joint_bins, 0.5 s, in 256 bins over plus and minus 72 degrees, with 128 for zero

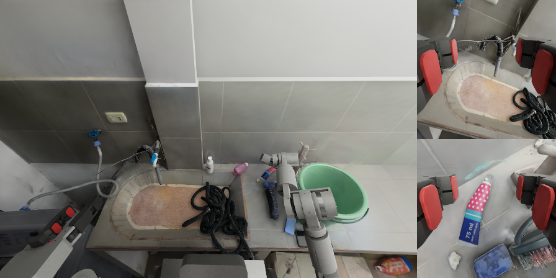R joints -129 -108 -112 73 11 40 27, 726 -436 73, 52 -34 -79, -54 -84 0, 106. L joints 15 -70 -82 -107 -158 77 -20, 255 507 432, 93 2 -36, 13 -95 29, 106. Camera -46 2 1109, 70 3 -71, 2 -100 -2

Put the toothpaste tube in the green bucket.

126 128 128 127 129 127 129 235 128 128 128 128 128 128 128 255
